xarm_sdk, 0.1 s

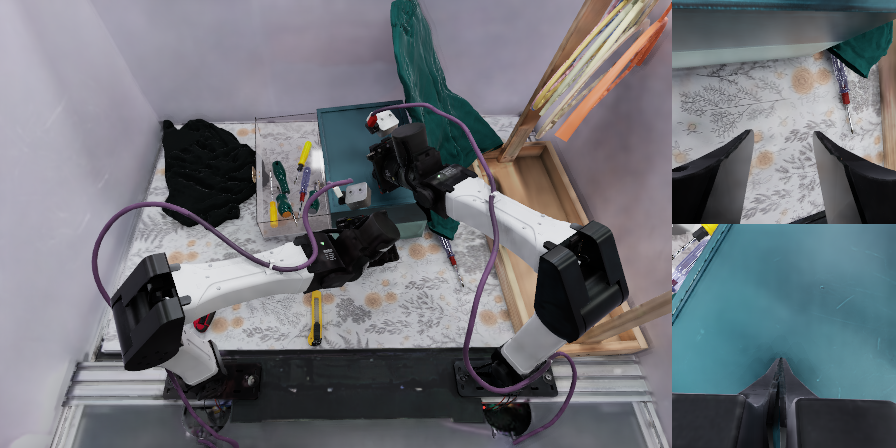R 412 -52 183, 73 44 -52, 53 -85 2, 0. L 245 -54 149, 72 -33 -62, -5 -90 43, 46. Camera -129 21 853, 52 2 -85, -1 -100 -3
right.set_servo_cartesian([412.5, -51.6, 182.8, 177.7, -58.4, 33.7])
right.set_gripper_position(0)
left.set_servo_cartesian([244.6, -53.6, 149.2, 145.1, -41.4, 21.7])
left.set_gripper_position(464)

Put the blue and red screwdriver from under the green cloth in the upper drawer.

right.set_servo_cartesian([399.4, -56.6, 156.5, 179.0, -52.6, 33.1])
left.set_servo_cartesian([248.3, -100.2, 128.8, 139.8, -49.8, 24.5])
left.set_gripper_position(459)
